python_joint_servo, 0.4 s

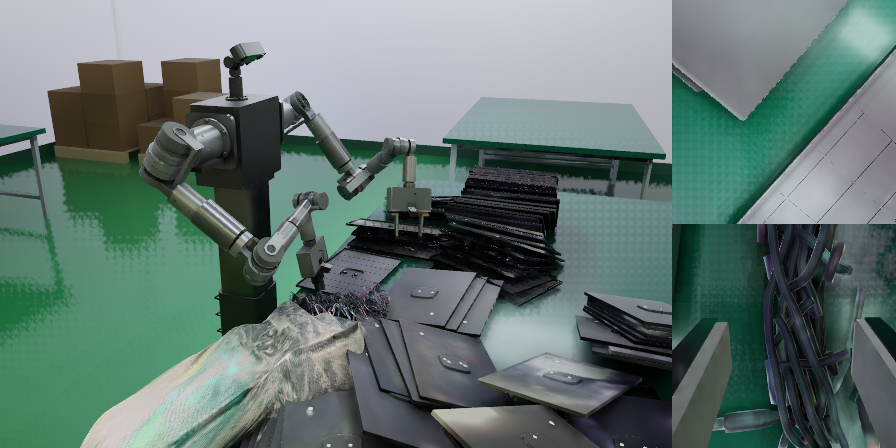R joints 145 -91 -157 -95 41 110 73, 303 -62 46, 21 1 -98, 6 -100 0, 33. L joints -124 -81 128 -102 -40 103 4, 522 225 167, 10 -32 -94, -83 -55 10, 80. Camera 944 -1677 905, -32 88 -34, 94 34 0
right.servo_j([2.525, -1.590, -2.737, -1.666, 0.717, 1.915, 1.278])
right.gripper.move(0.033)
left.servo_j([-2.163, -1.411, 2.238, -1.785, -0.704, 1.806, 0.069])
left.gripper.move(0.080)

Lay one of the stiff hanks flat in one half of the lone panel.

right.servo_j([2.448, -1.570, -2.699, -1.631, 0.630, 1.868, 1.151])
right.gripper.move(0.031)
left.servo_j([-2.141, -1.398, 2.317, -1.861, -0.602, 1.800, 0.068])
